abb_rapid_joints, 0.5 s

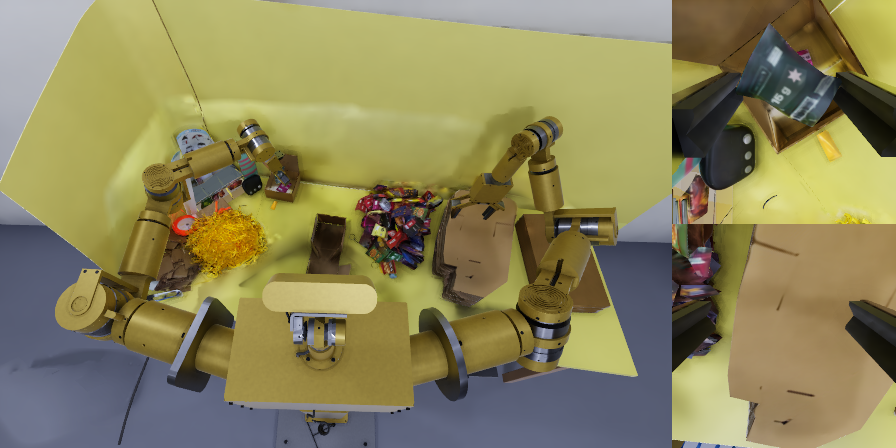R joints -34 37 75 -96 67 134 35, 442 -451 165, 4 3 -100, 1 -100 -3, 91. L joints -5 77 15 -52 -90 70 -10, 645 198 85, 29 -8 -96, -70 -70 -15, 67. Camera -174 -20 1198, 49 0 -87, 2 -100 1
T_ROB_R: MoveAbsJ [-33.7,37.3,75.1,-96.4,66.7,134.1,34.8], vmax, fine, tool0;
T_ROB_R: g_MoveTo 91.0;
T_ROB_L: MoveAbsJ [-4.7,77.4,14.9,-52.1,-90.3,69.6,-10.4], vmax, fine, tool0;
T_ROB_L: g_MoveTo 67.1;

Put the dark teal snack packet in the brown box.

T_ROB_L: MoveAbsJ [-3.3,77.8,15.6,-51.0,-90.0,67.9,-10.7], vmax, fine, tool0;
T_ROB_L: g_MoveTo 61.8;
